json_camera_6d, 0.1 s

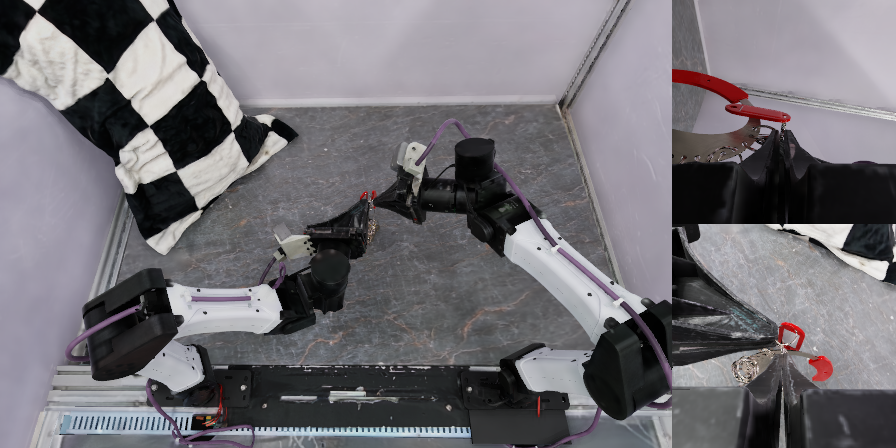R 79 -43 841, -91 -9 40, 25 -90 36, 1. L 44 -31 844, 13 -84 53, -21 -55 -81, 2. Camera 963, -3 -49 -87
{"right": {"position": [0.079, -0.043, 0.841], "rotation": [-0.326, -0.430, -0.842, 0.247, -0.898, 0.363], "gripper": 0.001}, "left": {"position": [0.044, -0.031, 0.844], "rotation": [-0.969, 0.003, 0.246, -0.207, -0.547, -0.811], "gripper": 0.002}}

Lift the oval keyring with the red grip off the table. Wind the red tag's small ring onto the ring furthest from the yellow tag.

{"right": {"position": [0.078, -0.044, 0.840], "rotation": [-0.341, -0.355, -0.870, 0.224, -0.930, 0.292], "gripper": 0.000}, "left": {"position": [0.044, -0.030, 0.846], "rotation": [-0.971, -0.008, 0.237, -0.193, -0.555, -0.809], "gripper": 0.000}}
